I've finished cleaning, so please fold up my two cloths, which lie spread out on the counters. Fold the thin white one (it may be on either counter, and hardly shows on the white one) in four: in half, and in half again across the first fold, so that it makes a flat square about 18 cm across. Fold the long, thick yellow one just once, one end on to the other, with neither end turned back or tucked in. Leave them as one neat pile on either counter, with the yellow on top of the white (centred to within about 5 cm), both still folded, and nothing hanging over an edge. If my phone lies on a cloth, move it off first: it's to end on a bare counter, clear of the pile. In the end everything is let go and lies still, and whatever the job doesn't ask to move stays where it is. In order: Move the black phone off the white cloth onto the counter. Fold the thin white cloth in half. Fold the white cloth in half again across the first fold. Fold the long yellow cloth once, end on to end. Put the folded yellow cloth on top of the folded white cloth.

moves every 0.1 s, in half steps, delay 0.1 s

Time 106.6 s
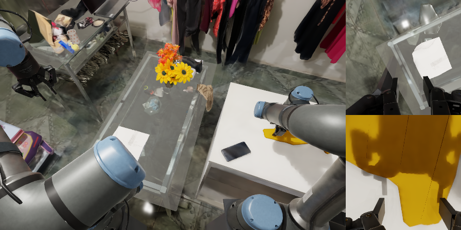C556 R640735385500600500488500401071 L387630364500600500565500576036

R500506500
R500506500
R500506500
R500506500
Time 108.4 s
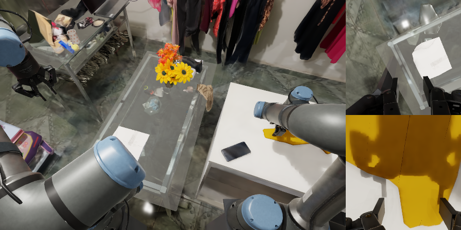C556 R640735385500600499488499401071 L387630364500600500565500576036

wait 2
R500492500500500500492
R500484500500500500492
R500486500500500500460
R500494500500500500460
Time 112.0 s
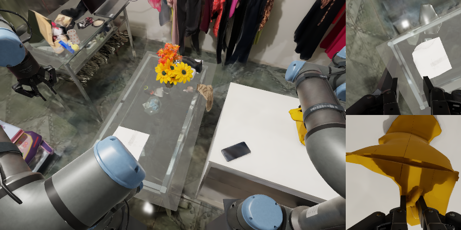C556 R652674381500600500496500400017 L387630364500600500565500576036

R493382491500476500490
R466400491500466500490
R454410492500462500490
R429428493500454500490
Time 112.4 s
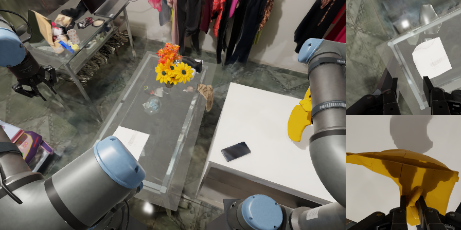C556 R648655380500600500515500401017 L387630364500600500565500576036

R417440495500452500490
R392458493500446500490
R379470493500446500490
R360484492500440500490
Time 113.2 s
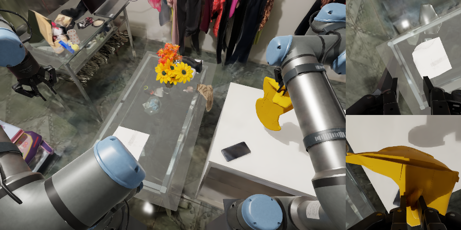C556 R603645378500600500576500435017 L387630364500600500565500576036

R350496491500438500490
R350498491500438500490
R350500493500438500490
R348504494500438500490
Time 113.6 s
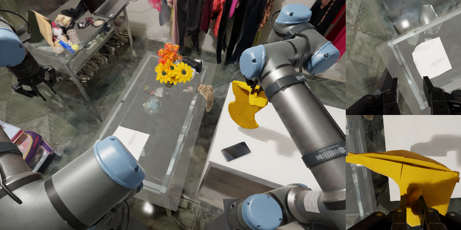C556 R576644376500600500595500469017 L387630364500600500565500576036

R348506492500436500490
R348508492498438501490
R348512494498436501490
R349514495500438500490
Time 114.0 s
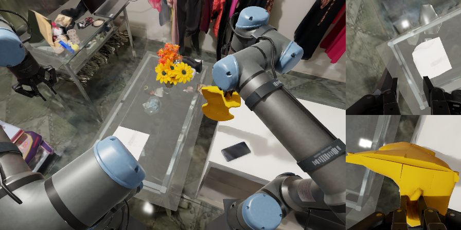C556 R548645375500600500600500508017 L387630364500600500565500576036

R348516494500436500490
R348518494500438500490
R348520494500438500490
R350526493500438500490
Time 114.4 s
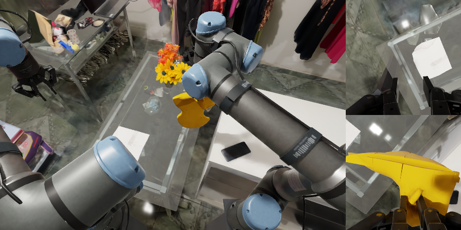C556 R521648374500600500589500546017 L387630364500600500565500576036

R352530492500438500490
R355534496500438500490
R357536495500440500490
R372538495500444500490
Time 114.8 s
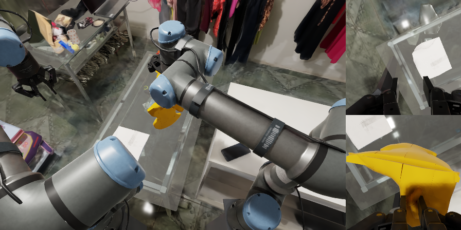C556 R495654373500600500564500576017 L387630364500600500565500576036

R384536494500448500490
R403534495500456500490
R413530496500462500490
R433528498500470500490
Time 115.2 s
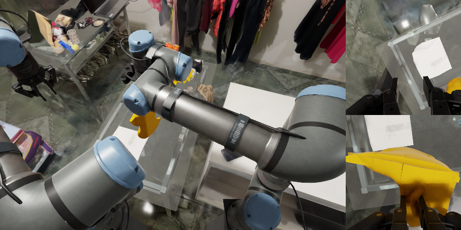C556 R476660372500600500540500592017 L387630364500600500565500576036

R444526499500474500490
R460522499499482498490
R470518498500488500490
R485510500
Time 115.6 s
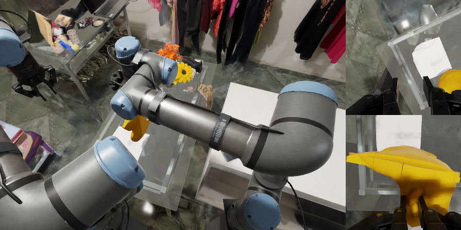C556 R468663371500600500528500596017 L387630364500600500565500576036

R494506502
hold
hold
hold
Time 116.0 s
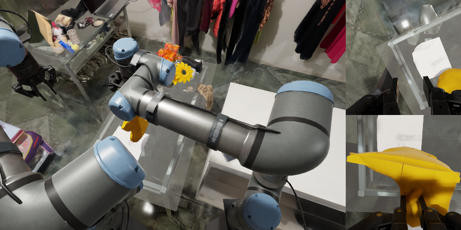C556 R467664371500600500527500596017 L387630364500600500565500576036

hold
hold
hold
hold
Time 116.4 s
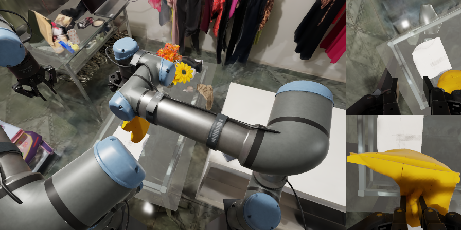C556 R467664371500600500527500596017 L387630364500600500565500576036

hold
hold
hold
hold
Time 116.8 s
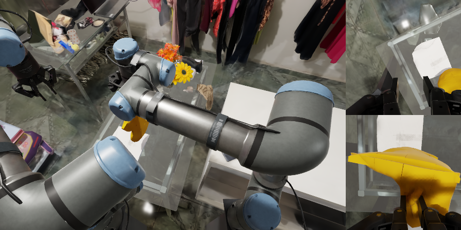C556 R467664371500600500527500596017 L387630364500600500565500576036

hold
hold
hold
hold
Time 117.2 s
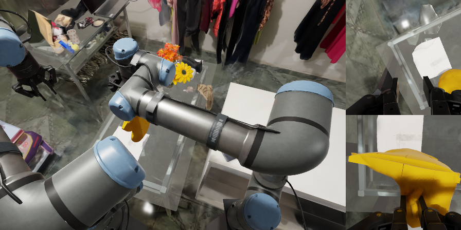C556 R467664371500600500527500596017 L387630364500600500565500576036

hold
hold
hold
hold
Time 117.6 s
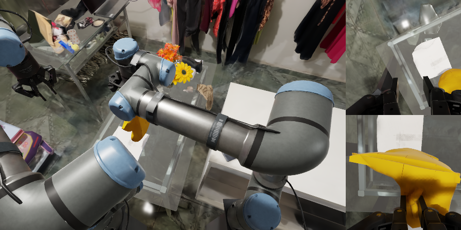C556 R467664371500600500527500596017 L387630364500600500565500576036

hold
hold
hold
hold
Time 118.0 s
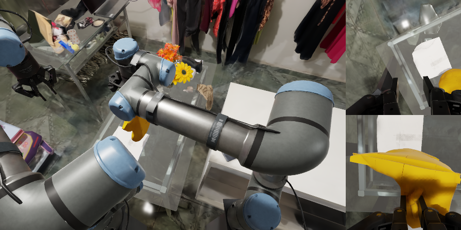C556 R467664371500600500527500596017 L387630364500600500565500576036

hold
hold
hold
hold
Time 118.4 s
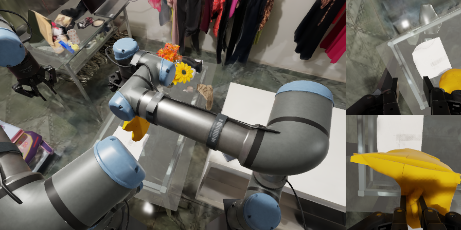C556 R467664371500600500527500596017 L387630364500600500565500576036

hold
hold
hold
hold
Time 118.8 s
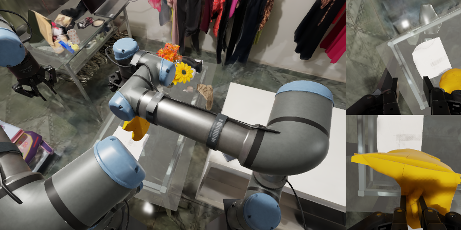C556 R467664371500600500527500596017 L387630364500600500565500576036

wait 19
R498500494499498498490
R497500488
R494500479500494500490
R492498473500492500490
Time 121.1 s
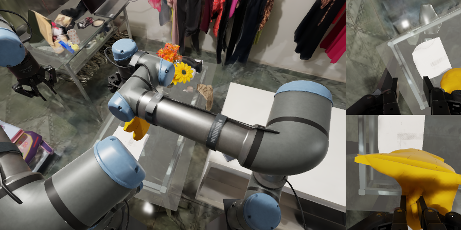C556 R466665370501600499526500597017 L387630364500600500565500576036

R491496469500490500490
R491496467500490500490
R491496469501490502490
R491498469501490502490
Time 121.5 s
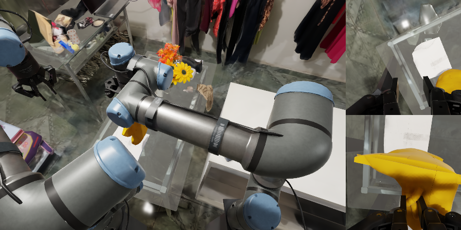C556 R465665364501600500519500598017 L387630364500600500565500576036

R489498470500492500490
R489498468500492500490
R484508480500494500490
R481518491
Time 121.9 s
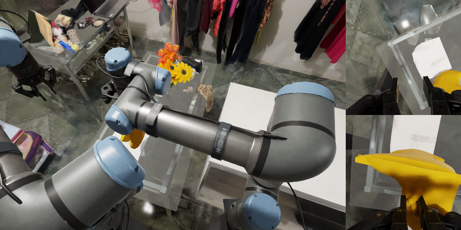C556 R463665359500600499515500599017 L387630364500600500565500576036

R459536510
R442550517500498500490
R421550535
R415544545
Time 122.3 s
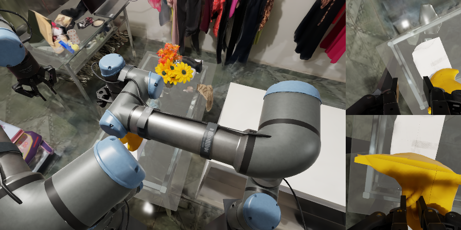C556 R454673362501600499514500599017 L387630364500600500565500576036

R414542556
R418546557
R427558558
R435568558
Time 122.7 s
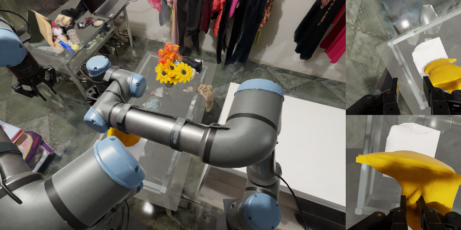C556 R439681372500600500513500599017 L387630364500600500565500576036

R441576554
R438576553
R432574546
R427572544
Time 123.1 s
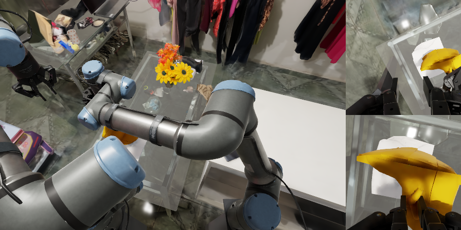C556 R428695382500600499513500599017 L387630364500600500565500576036

R425574536
R426576534
R432584526
R438588522
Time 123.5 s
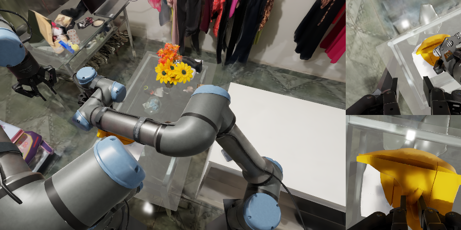C556 R415709388500600500513500599017 L387630364500600500565500576036

R465568510
R488542501
R534500486
R562476478
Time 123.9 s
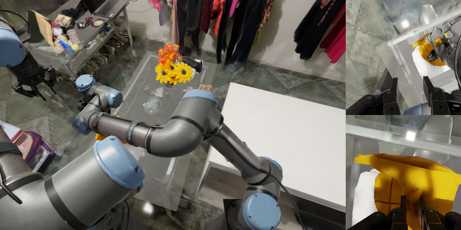C556 R412719389501600499513501599017 L387630364500600500565500576036

R591468470
R598482470
R599510468
R595526469
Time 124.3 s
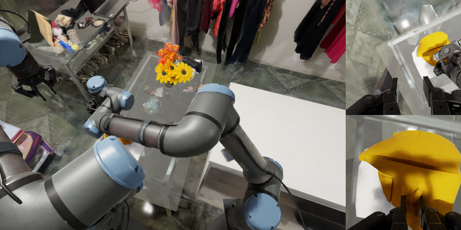C556 R429716383501600499513501599017 L387630364500600500565500576036

R583548472
R574556477
R556562484
R544562487
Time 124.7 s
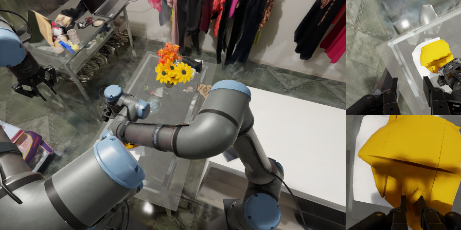C556 R443727379501600499513501599016 L387630364500600500565500576036

R527558492
R521556492
R510542497
R508532498
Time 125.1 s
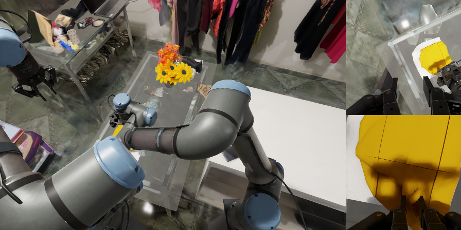C556 R447736377500600500513500599016 L387630364500600500565500576036

R502516499
R502508499
hold
hold
